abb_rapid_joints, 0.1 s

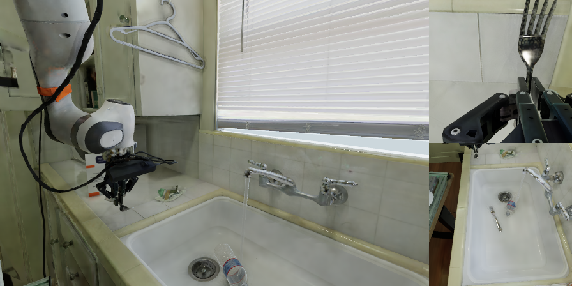R joints 17 4 37 -152 22 165 -69, 270 385 239, -1 25 -97, -98 -17 -3, 8. Camera 130 -351 567, 59 79 -18, 80 -60 1
MoveAbsJ [17.2,4.1,36.6,-151.6,22.4,165.1,-68.6], vmax, fine, tool0;
g_MoveTo 7.7;

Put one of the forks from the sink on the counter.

MoveAbsJ [19.7,10.5,36.7,-148.2,22.4,169.8,-65.2], vmax, fine, tool0;
g_MoveTo 0.0;
